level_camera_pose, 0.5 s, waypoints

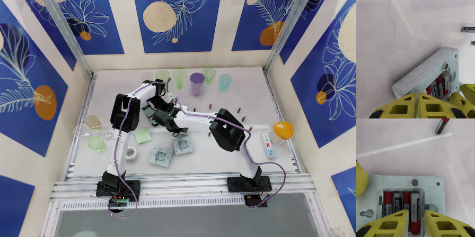R 12 919 519, 25 82 51, 96 -12 -27, 14. L -33 932 569, 62 74 -27, 63 -67 -40, 0. Camera 971, -1 86 52, 100 1 0
R503730380525582551596488473014 L492733392562574473563433460000

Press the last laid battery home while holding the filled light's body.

R503730383525582551596488473005 L490735392558576473566436461000
